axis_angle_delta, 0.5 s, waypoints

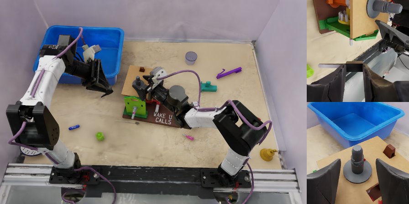R 346 52 199, 66 75 6, 75 -66 0, 56. L 299 180 222, 14 -70 -70, -8 -71 70, 27. Camera -158 -1 963, 47 0 -88, 2 -100 2

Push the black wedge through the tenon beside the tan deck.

right position: -0.1 0.2 1.8; rotation: 0.80 -0.59 0.13 3.6; gripper: 6.6
left position: 0.0 0.0 0.0; gripper: 1.4
